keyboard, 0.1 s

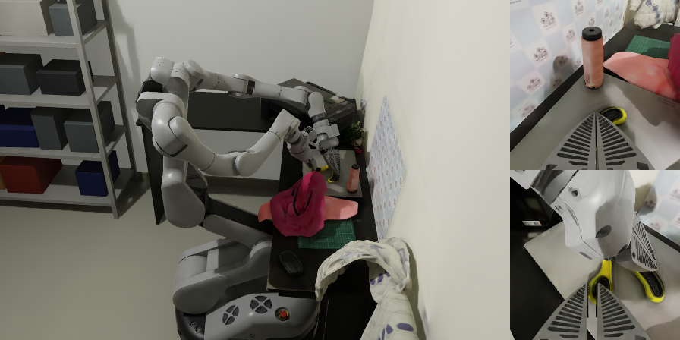R 259 1193 1768, 41 84 37, 67 0 -74, 14. L 364 1189 1719, 31 73 -60, -89 1 -45, 0. Base. Camera 1236, 0 56 83, 100 0 0

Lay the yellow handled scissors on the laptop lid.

R> d2 r1 s4 q2 x14
